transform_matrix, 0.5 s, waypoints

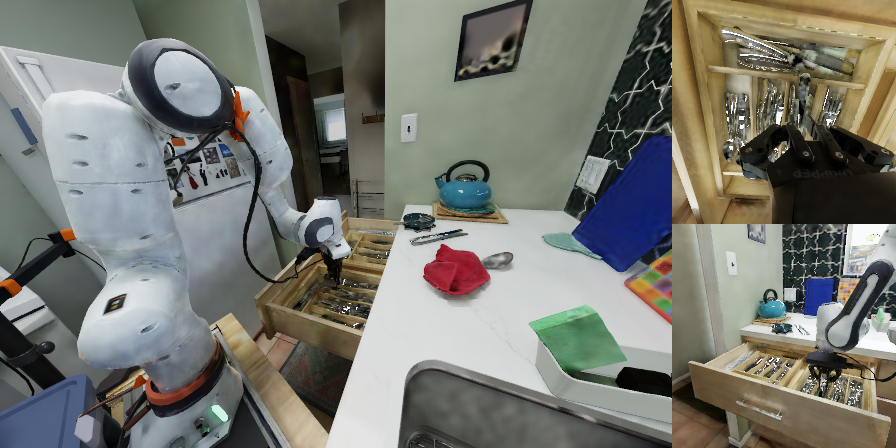R 446 6 -124, -1 1 -100, 92 40 0, 27. Camera 42 -438 396, 64 65 -41, 68 -73 -10
matrix: -0.400 0.917 -0.006 0.446 0.917 0.400 0.007 0.006 0.008 -0.003 -1.000 -0.124; gripper: 0.027

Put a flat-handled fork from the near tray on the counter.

matrix: -0.392 0.920 -0.003 0.452 0.920 0.392 -0.003 0.009 -0.002 -0.004 -1.000 -0.146; gripper: 0.028
